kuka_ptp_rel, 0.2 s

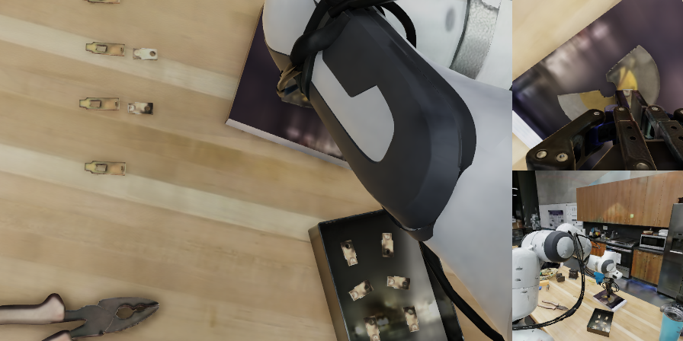R joints 10 15 -18 -115 7 130 43, 594 -74 35, 0 1 -100, 82 57 1, 11. Camera 297 206 695, 27 -27 -92, -7 -96 26

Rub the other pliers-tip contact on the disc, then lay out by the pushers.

PTP_REL {A1 -1.55, A2 -0.17, A3 2.02, A4 -0.06, A5 -0.17, A6 0.10, A7 -14.05}
GRIP(0.0)
